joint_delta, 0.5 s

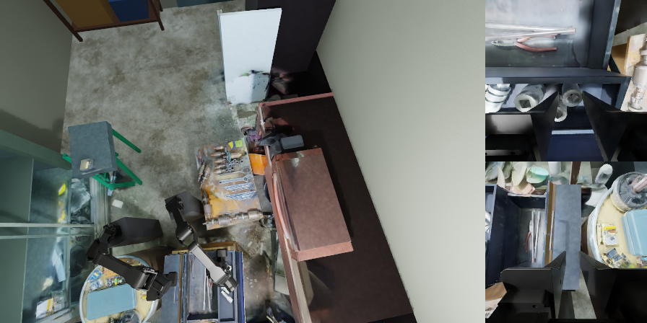R joints -139 118 112 -72 21 57, 373 39 287, 38 -16 -91, -33 -94 2, 20. L joints -162 137 114 -69 0 129, 433 337 148, -3 -2 -100, -93 36 2, 37. Camera 292 529 1458, -28 12 -95, 41 91 0

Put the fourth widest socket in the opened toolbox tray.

R500500500500500500499 L502489531458500501501
